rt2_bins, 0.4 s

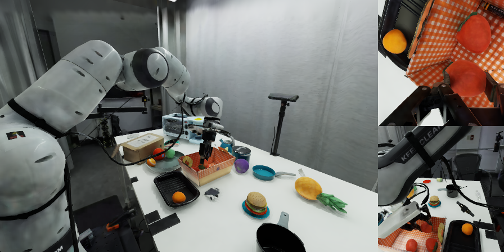R 587 125 96, -44 -19 -88, 80 37 -48, 46. Camera 107 -411 486, 57 78 -26, 80 -60 -3

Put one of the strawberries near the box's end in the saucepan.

0 130 102 155 127 115 128 238
